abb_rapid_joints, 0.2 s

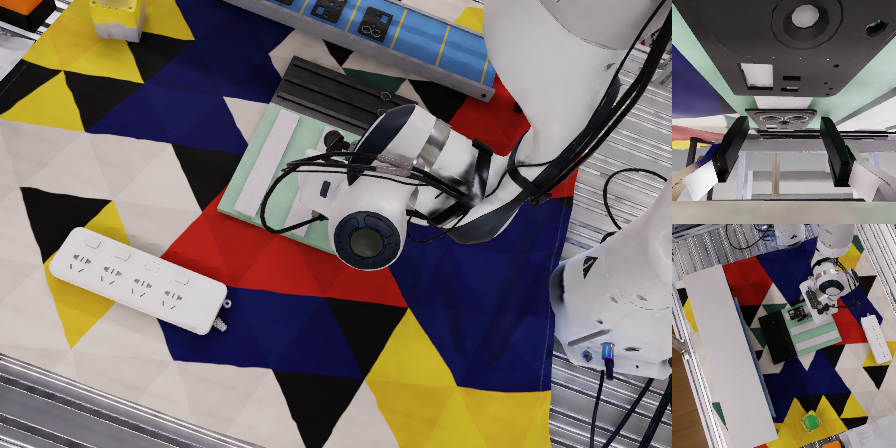R joints 15 21 -8 -149 -76 133 30, 366 -93 25, 3 -74 -67, 100 4 0, 66. Camera 399 423 743, -1 -49 -87, -94 -30 18
MoveAbsJ [14.5,21.2,-8.2,-148.7,-75.6,133.1,29.9], vmax, fine, tool0;
g_MoveTo 65.6;

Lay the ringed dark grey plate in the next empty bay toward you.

MoveAbsJ [14.6,20.4,-8.2,-149.3,-75.8,133.1,29.9], vmax, fine, tool0;
g_MoveTo 65.9;
